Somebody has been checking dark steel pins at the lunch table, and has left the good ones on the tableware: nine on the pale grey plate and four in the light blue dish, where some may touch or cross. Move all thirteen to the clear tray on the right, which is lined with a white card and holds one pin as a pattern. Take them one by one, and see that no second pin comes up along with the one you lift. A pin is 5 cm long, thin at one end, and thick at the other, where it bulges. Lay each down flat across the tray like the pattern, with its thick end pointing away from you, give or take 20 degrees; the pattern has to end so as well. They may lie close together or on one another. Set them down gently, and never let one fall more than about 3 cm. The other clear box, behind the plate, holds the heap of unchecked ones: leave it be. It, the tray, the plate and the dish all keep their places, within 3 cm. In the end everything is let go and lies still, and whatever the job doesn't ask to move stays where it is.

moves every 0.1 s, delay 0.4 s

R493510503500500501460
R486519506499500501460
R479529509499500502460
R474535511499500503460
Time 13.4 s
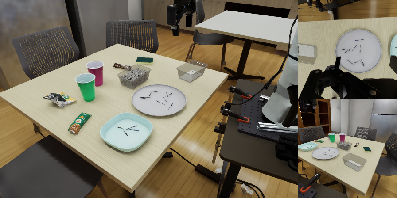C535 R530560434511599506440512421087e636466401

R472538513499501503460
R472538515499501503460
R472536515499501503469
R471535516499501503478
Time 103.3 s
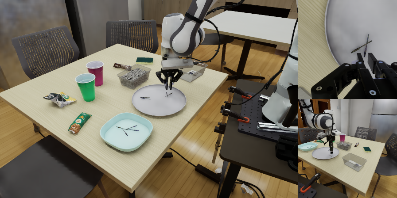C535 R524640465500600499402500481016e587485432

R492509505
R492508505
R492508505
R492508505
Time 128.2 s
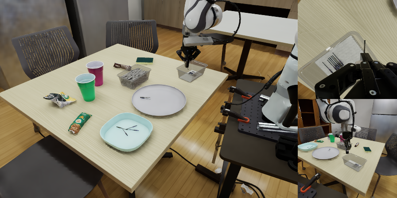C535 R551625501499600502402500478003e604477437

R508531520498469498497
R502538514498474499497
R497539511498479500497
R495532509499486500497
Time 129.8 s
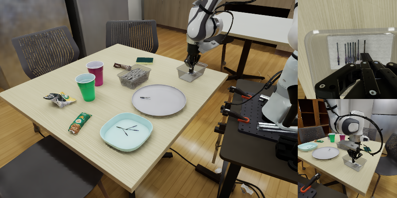C535 R560640512501600501430501429003e601487451

R496506507
R496505507
R497504506
R498503504
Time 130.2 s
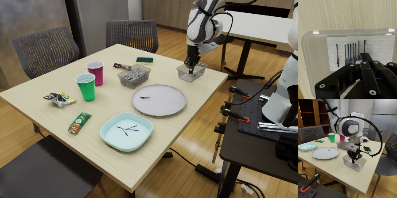C535 R560642512501600501430501429003e601488453

R499502502
hold
hold
hold
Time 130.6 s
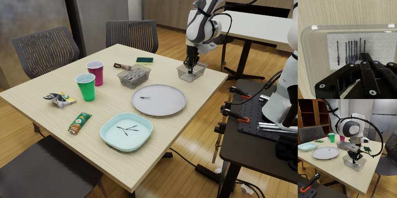C535 R559643514500600501431501428003e600489454

R501499499
R501499499
R501499499
R501499499
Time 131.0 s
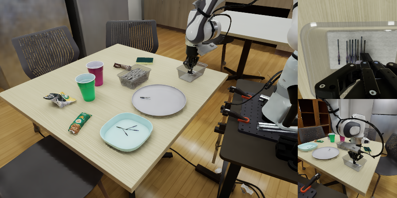C535 R559644515500600501431500427003e600490454

R501499499
R501499499
R501499499
R501499499499500500514
R501499499499500500507
R501499499499500500506
R500499498
R500499498
R500499498
R500499498
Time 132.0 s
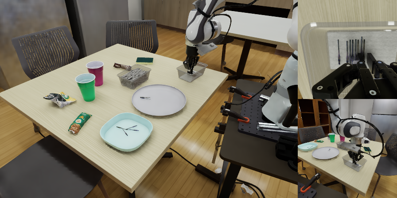C535 R559644515500600500431500427011e600490455

hold
hold
hold
hold
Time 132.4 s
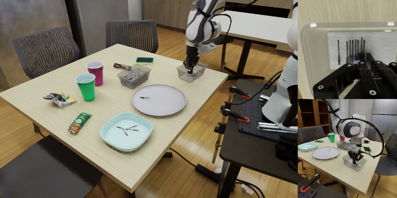C535 R559644514500600500432500427010e601490455

R500485500
R500473500
R499460500500499500500
R500452499501497500500
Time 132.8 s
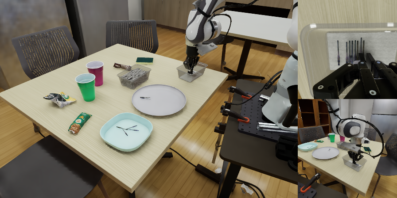C535 R559644514500600500432500427010e601489454

R497451492501495500500
R494453486501494500500
R487465475500493500500
R480476468500492500500
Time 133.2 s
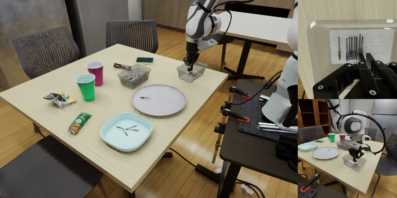C535 R558635515500600499432500426010e603485450

R475490463501492499500
R473500461501492499500
R472506462501493499500
R472509464501494499500
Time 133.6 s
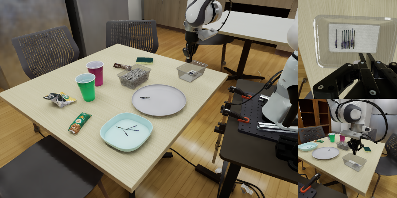C535 R554622511499600499437499422010e607479443

R472509467502494499500
R471509468503494499500
R470510469503494499500
R469512469503494500500
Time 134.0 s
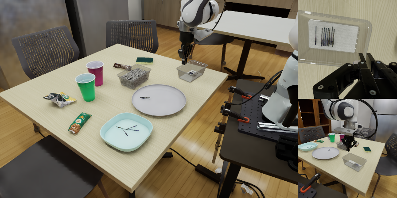C535 R545622499500600498445498417010e605478439

R468513470503494500500
R467514470504494500500
R466515471504494500500
R465515471503493501500
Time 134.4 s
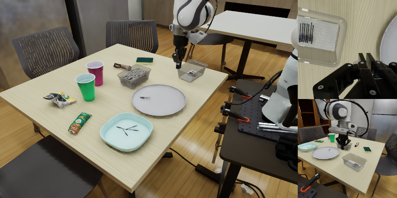C535 R536623488500600497451497413010e602478437

R463515472503493501500
R462515473503494501500
R461516474503494501500
R460516473503494501500
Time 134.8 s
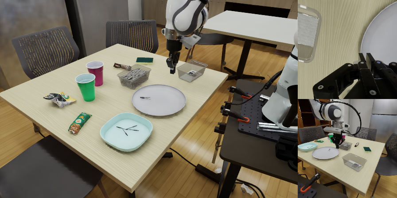C535 R527625477501600497459498409010e599479435

R460517473503494501500
R460517473503494501500
R462520474503494501500
R464523476503494501500
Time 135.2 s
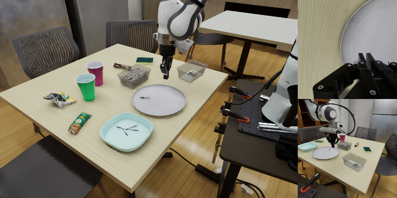C535 R519626468501600497465498406010e595480433

R473520486503497501500
R476524490502497501500
R478525493502497501500
R481524496502498501500
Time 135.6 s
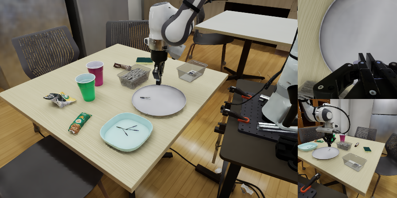C535 R509629457501600498473498404010e589483432

R483525496503499502500
R485525498503499502500
R487524499503499502500
R489520501503500502500
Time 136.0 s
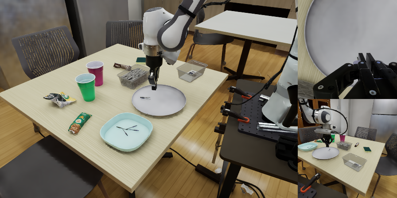C535 R505633453502600498477498403010e585486432

R490519503503500502500
R491518504503501501500
R492518504503501501500
R492517504503501501500
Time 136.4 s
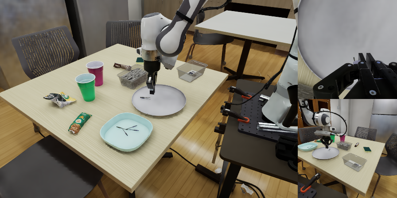C535 R503637451501600497479498402010e582489433

R492517504504501502500
R492517504504501502500
R493515504504501502500
R494513504503501501500
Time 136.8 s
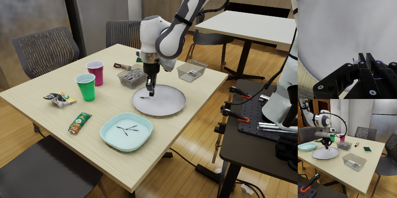C535 R503639451502600497479497402010e581490434

R494511505503501501500
R493510505503501501500
R494510505503501501500
R494510505503501501500
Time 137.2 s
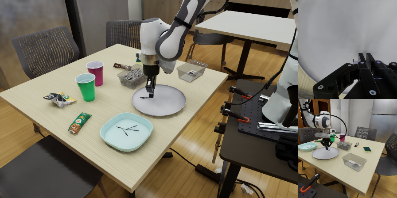C535 R503641451501600497479498402010e580491434

R495509504503501501500
R496507502
R497504501
hold
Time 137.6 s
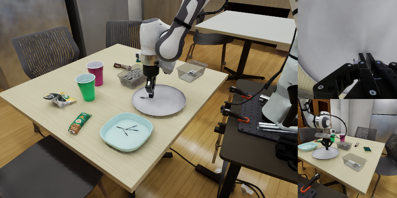C535 R502642452501600498479499402010e579492434

hold
R501497500
R501498500
R502498499
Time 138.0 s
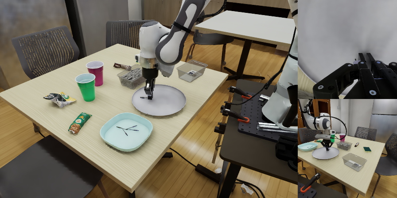C535 R501644452501600500478500402010e577494434

R502498499
R502498499
R502498499
R502498499
R502498499
R501500499
R500503499
R500504499
R500506499
R500506499
R500506499
R500506499
R500506500
R500505500
R500504500
R499502500
hold
